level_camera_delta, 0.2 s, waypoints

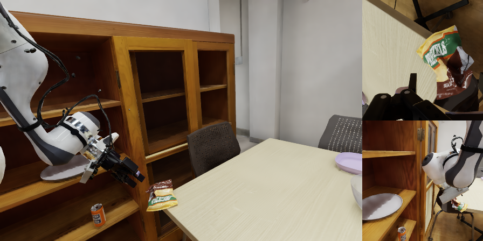R -197 366 594, 68 73 -5, -61 61 51, 75. Camera 466, -2 23 97, 100 10 0

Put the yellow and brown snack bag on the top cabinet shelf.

R486506504487485471499
